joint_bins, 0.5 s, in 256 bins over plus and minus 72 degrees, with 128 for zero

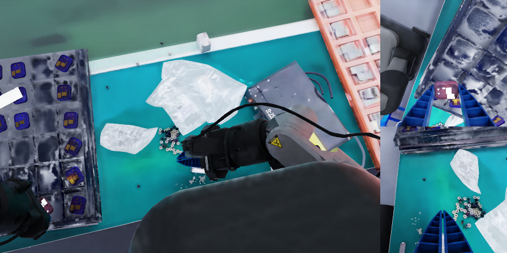R joints -5 -31 29 -111 118 -61 34, 247 0 50, 8 75 -66, 99 -14 -3, 3. L joints -74 101 -101 -139 -109 -53 93, 199 314 125, 0 0 -100, 88 47 0, 39. Camera 129 8 880, 23 -5 -97, -21 -98 0

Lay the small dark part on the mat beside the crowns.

126 129 133 129 141 132 138 0 128 128 128 128 128 128 128 0
